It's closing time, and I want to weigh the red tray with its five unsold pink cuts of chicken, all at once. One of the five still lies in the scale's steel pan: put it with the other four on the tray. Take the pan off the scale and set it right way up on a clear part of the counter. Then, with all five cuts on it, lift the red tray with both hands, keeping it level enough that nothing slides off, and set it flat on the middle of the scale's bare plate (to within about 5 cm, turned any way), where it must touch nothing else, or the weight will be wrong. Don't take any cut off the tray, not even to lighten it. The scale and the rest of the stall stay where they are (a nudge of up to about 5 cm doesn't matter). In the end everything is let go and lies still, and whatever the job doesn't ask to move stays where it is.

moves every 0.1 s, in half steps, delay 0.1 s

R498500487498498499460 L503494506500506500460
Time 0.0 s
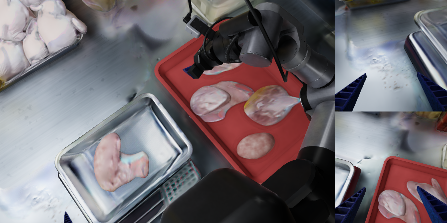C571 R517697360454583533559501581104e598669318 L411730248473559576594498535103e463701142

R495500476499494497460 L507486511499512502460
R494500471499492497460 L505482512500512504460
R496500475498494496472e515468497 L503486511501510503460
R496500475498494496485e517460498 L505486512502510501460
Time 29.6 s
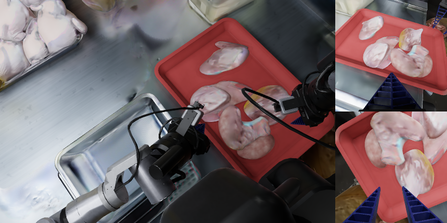C571 R592722321479598493479502598045e636654269 L521713314554558560582477448000e435689232

L380482499478462459500e473550415
L364490487475460460500e477548405
L355494475477458461500e481542398
L348500462480458463500e486536390
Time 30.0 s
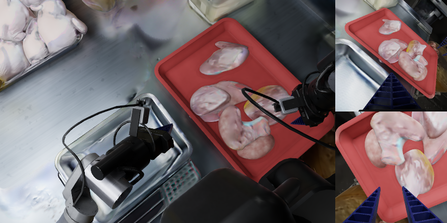C571 R592722321479598493479502598045e636654269 L494710312553553566581446478000e430698213

L345506444480460467500e492528384
L349510430480460470500e497520382
L357508416483462474500e502510383
L368510404483464478500e508500384
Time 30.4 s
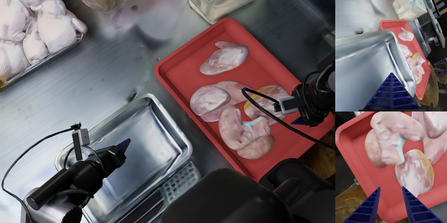C571 R592722321479598493479502598045e636654269 L464711297546552573569428508000e429702190

L382506401485468482500e511490390
L399502399485472486500e513484399
L414500401486474492500e514478409
L431494408488478493500e516474417
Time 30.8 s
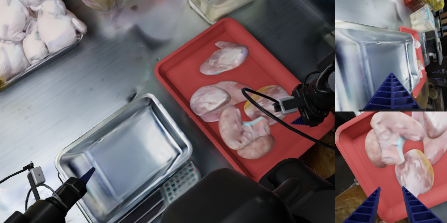C571 R592722321479598493479502598045e636654269 L442711277536555576558424528000e431699170

L446494418490482494500e515472430
L458494429490486497500e513474443
L472494442491490499500e512476456
L480494458494492499500e509482468
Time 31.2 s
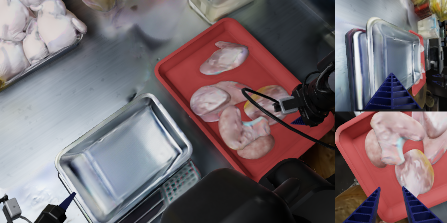C571 R592722321479598493479502598045e636654269 L433709262529559575553424539000e433694158

L491498476497496498500e506488482
L496502491e502494492
L498502496
hold
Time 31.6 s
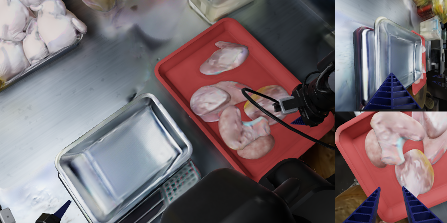C571 R592722321479598493479502598045e636654269 L432709260529560575552425540000e435693155

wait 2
L498524499500498500528
L500548500500498500528
L510562503498498499519
L512558507
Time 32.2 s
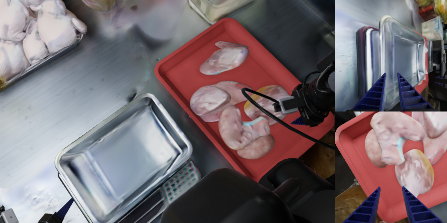C571 R592722321479598493479502598045e636654269 L432717260527560575552425541027e437695154

L515548506
L510532506
L512522507
L515518511
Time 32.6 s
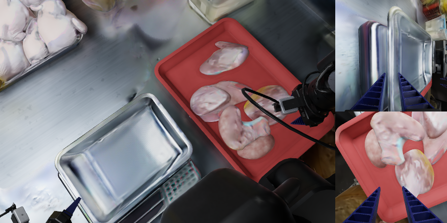C571 R592722321479598493479502598045e636654269 L434724261527560575552425542027e440699154

L517516510
L514512508
L511510509
L509508508
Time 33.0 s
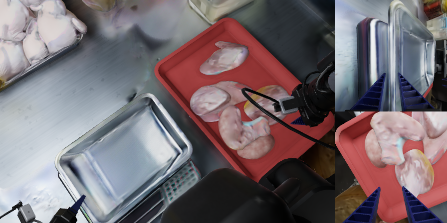C571 R592722321479598493479502598045e636654269 L436727263527561575552425542027e442700155

L509506508
L508506507
L510506506
L509504505
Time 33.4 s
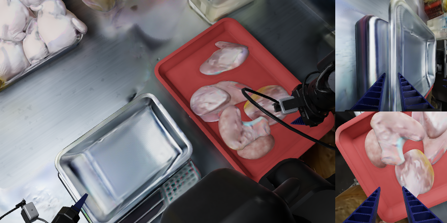C571 R592722321479598493479502598045e636654269 L437728264527560575552425542027e442701155

L507502504
L503500502
hold
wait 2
L501500503501500498473
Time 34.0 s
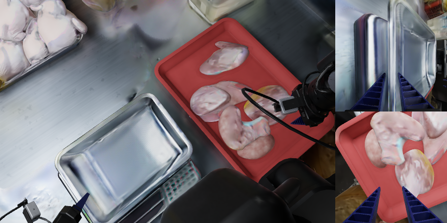C571 R592722321479598493479502598045e636654269 L438728264527560575552425542027e442701155

L501500503501500498473
L500500500500500500487
L500500500500500500487
L500500500500500500487
hold
L500490500
L500478500
